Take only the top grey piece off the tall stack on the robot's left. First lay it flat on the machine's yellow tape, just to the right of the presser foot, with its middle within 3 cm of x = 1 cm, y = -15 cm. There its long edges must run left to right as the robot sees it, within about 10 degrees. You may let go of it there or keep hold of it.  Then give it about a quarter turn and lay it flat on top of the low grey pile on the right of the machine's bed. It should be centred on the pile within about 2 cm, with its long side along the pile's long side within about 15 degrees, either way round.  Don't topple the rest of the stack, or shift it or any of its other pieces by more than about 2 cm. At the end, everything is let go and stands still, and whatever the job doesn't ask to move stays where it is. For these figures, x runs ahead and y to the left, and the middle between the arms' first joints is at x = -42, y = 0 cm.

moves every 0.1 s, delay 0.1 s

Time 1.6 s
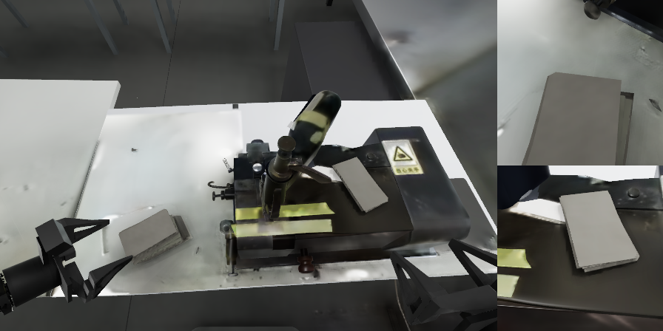C561 R561585264482547587598504518088e567567109 L438616273563555555565501424089e390567137

L499501504500505501500
L501500503501505501500
Re494502501 L502503501500506501500
Re493502501 L501505501500506502500
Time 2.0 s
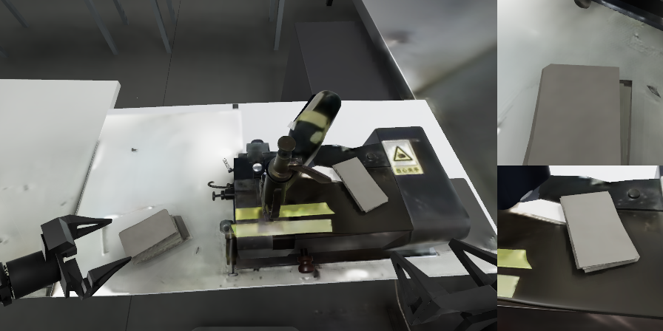C561 R561585264481547586598504519088e567567109 L438619274566557549559501419089e386566141

L499503503501505502500
L500499503501503501500
L501497503
L502497502
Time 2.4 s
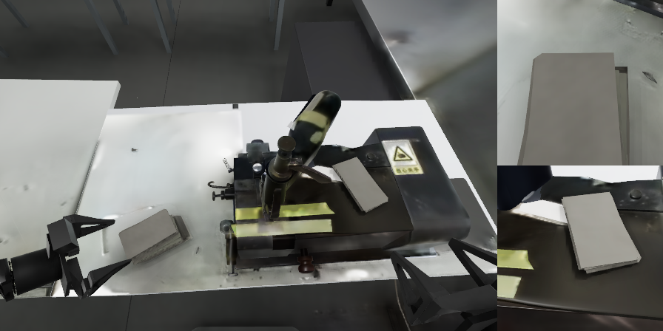C561 R561585264481547586598504519088e566568109 L437621274567558545554502416089e384566144

L503497501
L502497501
L502497501
L502498501
L501498501
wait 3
L503505503500500500492
L505510505500501500492
L504507505
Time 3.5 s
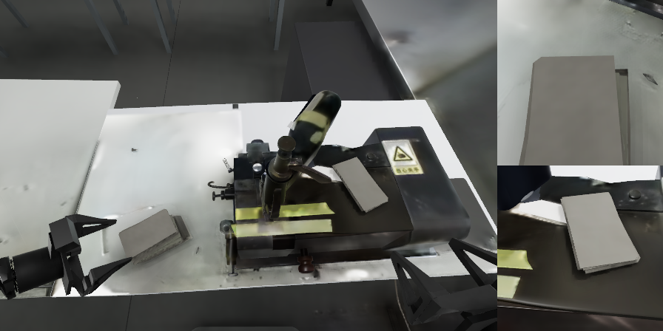C561 R561585264481547587598504519088e565568109 L438621274568558545554503416083e384566145

L500508503
L500508502
L500509502
L502508501
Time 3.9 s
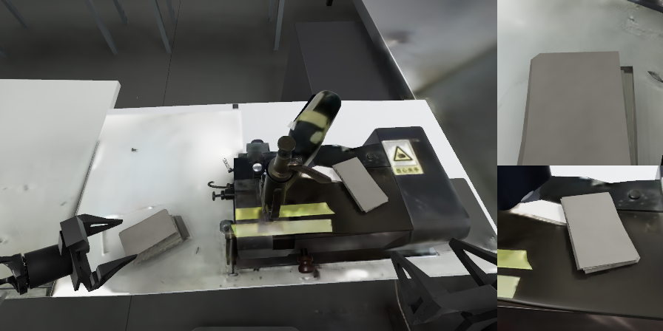C561 R561585264482547587598504519088e565568109 L439624276568558544553503415081e385567147

L501506502
L500506501
L500507501
L500505501
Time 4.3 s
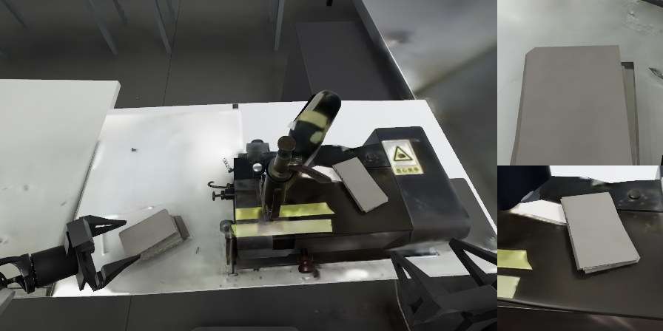C561 R561585264482547587598504519088e565568109 L439627276568558544553502415081e386568147

L500502501
hold
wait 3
L500503500
L500506500
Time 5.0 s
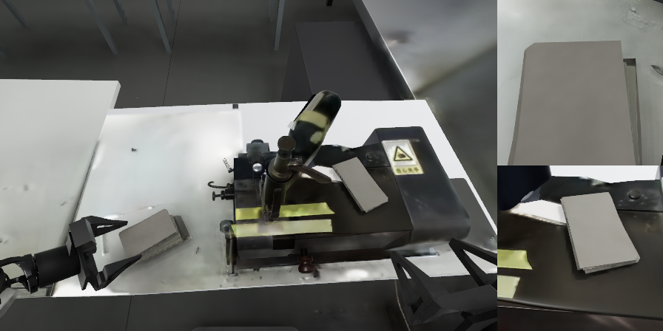C561 R561585264482547587598504519088e565568109 L439628276568558544553502415081e387569148

L500506499
L500503499
hold
hold
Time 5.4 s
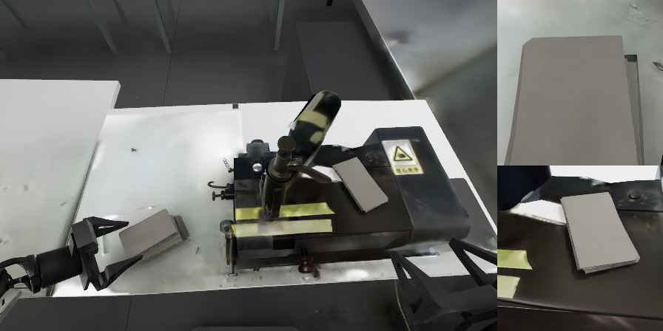C561 R561585264482547587598504519088e565568109 L439629276568558544553503415081e387569148

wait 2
L500501500500501500477
L500501500500501500477
L500500500500500500489
hold
